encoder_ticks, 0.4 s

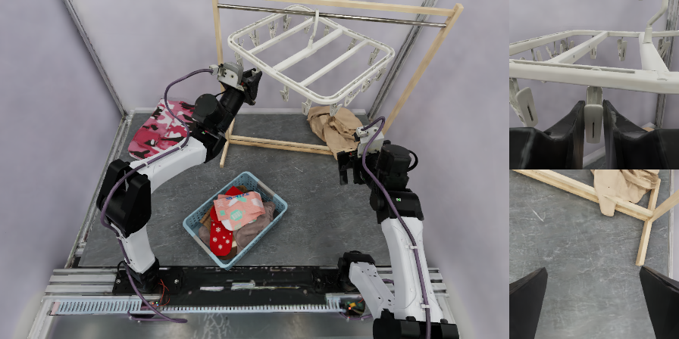R joints -5 44 51 -33 -7 -17, 272 -315 258, 90 5 -43, 16 -96 21, 86. L joints -36 103 83 48 -1 3, 459 -19 432, 73 -50 46, -55 -83 -2, 15. Camera -193 1 891, 57 -2 -82, -1 -100 2
1991,2549,2634,1674,1972,1856,86,1642,3215,2988,2595,2032,2079,15

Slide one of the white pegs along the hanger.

1991,2549,2634,1674,1972,1856,86,1728,3254,3022,2620,2330,1903,14
